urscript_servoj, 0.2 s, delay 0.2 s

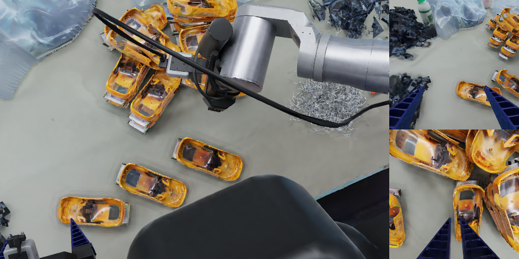R joints -48 -46 60 -89 -58 65 -95, 375 -157 53, 12 19 -97, 84 -54 0, 17. L joints 49 19 -12 -140 10 27 93, 241 225 154, 80 -12 -59, -16 -99 -2, 103. Camera 127 -7 1180, 16 -7 -98, -41 -91 0
servoj([-0.8421, -0.7982, 1.0394, -1.5542, -1.0108, 1.1295, -1.6649]) # right
rq_move(212) # right
servoj([0.8589, 0.3294, -0.2009, -2.4376, 0.1733, 0.4728, 1.6170]) # left
rq_move(0) # left

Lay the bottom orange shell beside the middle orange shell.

servoj([-0.8371, -0.7507, 1.0578, -1.4772, -0.9902, 1.0987, -1.6860]) # right
rq_move(255) # right
